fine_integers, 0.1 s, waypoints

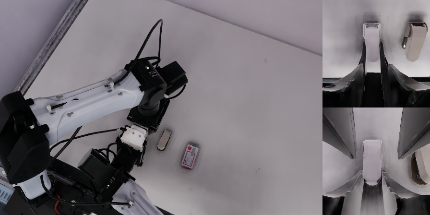R 248 123 20, 91 -1 -41, -1 -100 1, 27. L 277 118 80, -1 1 -100, -1 -100 -1, 34. Camera 143 11 759, 29 12 -95, 40 -92 1
24821,12345,1985,26258,-9,16931,2652,27727,11842,7993,-31346,223,208,3356

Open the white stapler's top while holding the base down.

24821,12345,1985,26254,-52,16866,0,27575,11884,7150,-31305,186,377,3302
